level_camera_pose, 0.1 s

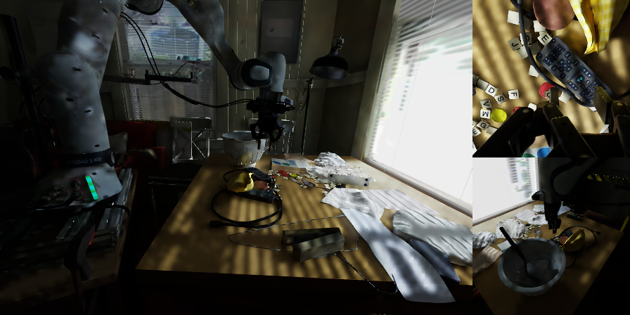R 119 181 764, -5 100 -1, -92 -5 38, 42. Camera 324, 0 28 96, 100 -2 0
R530545441495600499408495538042

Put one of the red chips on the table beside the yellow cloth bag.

R546558455498600500402498520042
